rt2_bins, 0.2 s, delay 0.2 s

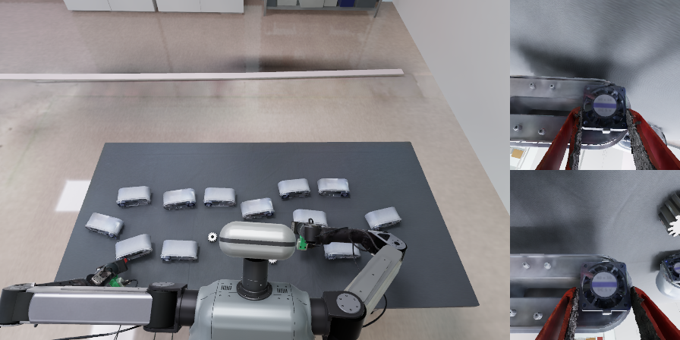R 414 -195 93, 51 7 -86, -1 100 8, 38. L 219 564 64, 62 3 -78, -32 92 -22, 38. Camera -129 7 1303, 57 1 -82, 5 -100 2

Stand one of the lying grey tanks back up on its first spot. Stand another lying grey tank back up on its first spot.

0 126 130 135 138 144 125 255 129 124 131 111 126 153 255
